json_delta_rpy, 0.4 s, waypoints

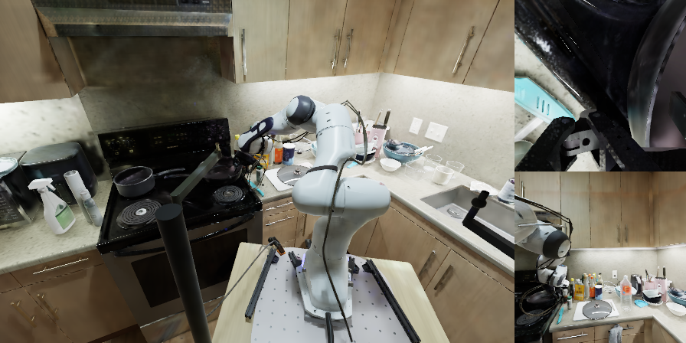R 614 416 102, 3 38 -92, 8 92 38, 57. Camera -523 156 811, 85 12 -52, 13 -99 0

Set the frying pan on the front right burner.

{"arm": {"position": {"x": 2.1, "y": 1.4, "z": -2.5}, "rotation": {"roll": -0.3, "pitch": -0.1, "yaw": -0.2}, "grip": 0.04}}
